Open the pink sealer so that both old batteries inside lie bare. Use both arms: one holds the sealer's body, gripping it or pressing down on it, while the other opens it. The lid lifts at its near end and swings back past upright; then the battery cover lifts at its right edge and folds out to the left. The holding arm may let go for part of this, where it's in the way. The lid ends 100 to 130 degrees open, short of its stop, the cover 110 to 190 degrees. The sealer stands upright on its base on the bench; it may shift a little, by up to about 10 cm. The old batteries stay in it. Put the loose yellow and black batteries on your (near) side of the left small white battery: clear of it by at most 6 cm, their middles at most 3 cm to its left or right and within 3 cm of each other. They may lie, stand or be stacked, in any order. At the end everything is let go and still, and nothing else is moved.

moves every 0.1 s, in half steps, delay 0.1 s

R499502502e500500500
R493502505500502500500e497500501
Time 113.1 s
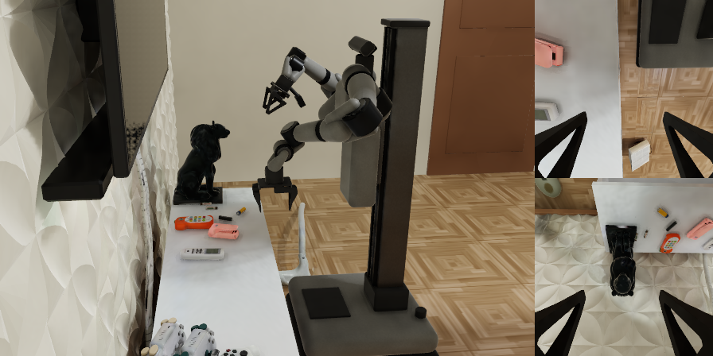C520 R496618765444582492513499401089e575614817 L504674662503600502600497509089e559585611

R488508510501504498500e496502500 L499498502
R480512517501506498500e495506502
R477514524500508500500e496508500
R473520527501512498500e496510500
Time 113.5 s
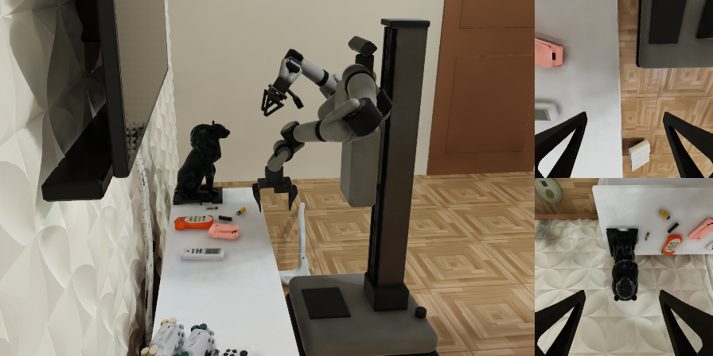C520 R494621767446584493510498401089e574615818 L504674662503600502600497509089e559585611

R471526528499512497500e493512501
R469532527499512497500e491514500
R469536527498512495500e489516499
R469540523498510495500e485516499
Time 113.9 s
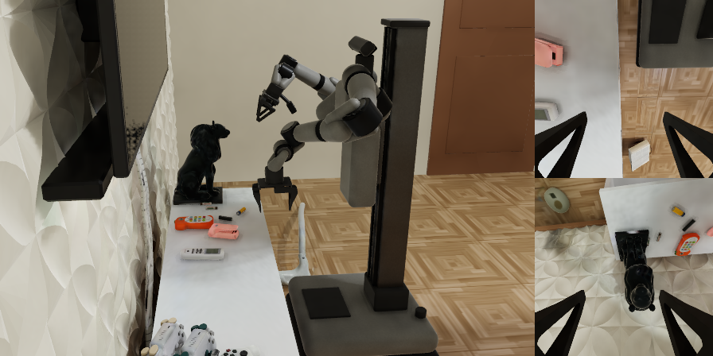C520 R488630774451587497499496400089e573618818 L504674662503600502600497509089e559585611

R468542524500510496500e485516499
R469546518500510496500e483518498
R470548512498508495500e481520498
R471550504499506493500e478522496
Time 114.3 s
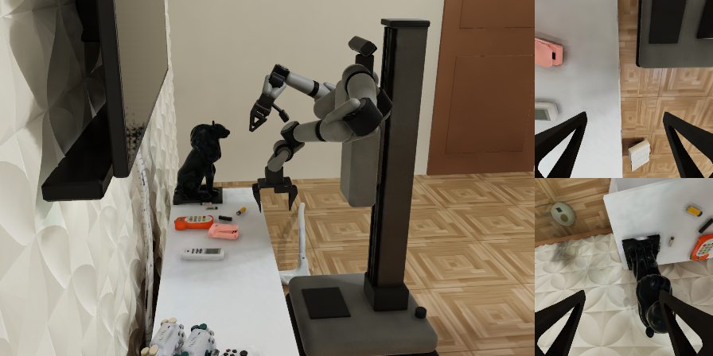C520 R483640778456590500492496400089e570622817 L504674662503600502600497509089e559585611

R472550498499504493500e476522495
R474550490500502496500e477522493
R475550483502502496500e476522490
R478550472500498496500e474522490
